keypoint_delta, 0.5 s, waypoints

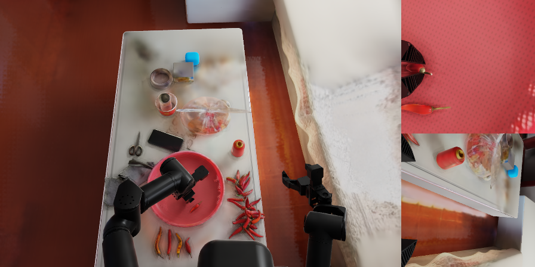R 373 1227 424, -25 57 79, 96 1 30, 94. L -81 1419 343, 0 100 0, 66 0 -75, 10. Camera 1440, -1 90 43, 100 1 0

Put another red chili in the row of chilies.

L500423502496499506506499495
